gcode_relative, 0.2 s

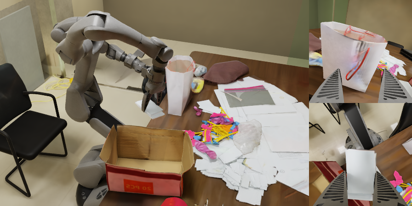R 381 -114 257, -18 1 -98, 48 87 -8, 81. L 298 266 215, 93 2 -36, 14 -94 30, 119. Camera 902 -1456 1265, -29 77 -56, 94 35 0

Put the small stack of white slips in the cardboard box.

T1 G91 G1 X-1.1 Y-12.0 Z3.8 A-0.1 B0.5 C-2.1 S55.7
T2 G91 G1 X0.0 Y0.0 Z0.0 A0.0 B0.0 C0.0 S118.8
